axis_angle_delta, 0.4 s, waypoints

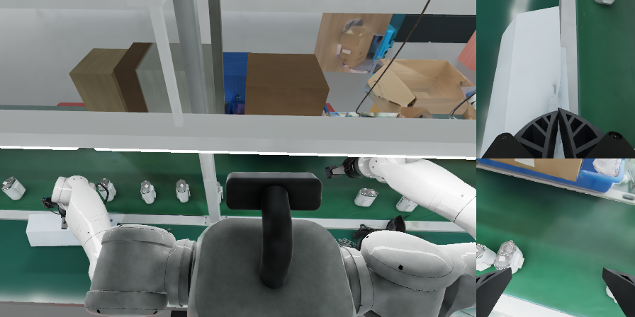R 470 -311 243, 57 14 -81, 27 -96 3, 89. L 351 690 100, 19 54 -82, 97 5 26, 8. Camera -145 39 951, 69 2 -73, 3 -100 0

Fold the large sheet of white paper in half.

right gripper: 8.9
left position: 2.6 0.1 -2.7; rotation: 0.06 -1.00 0.06 0.9; gripper: 0.0
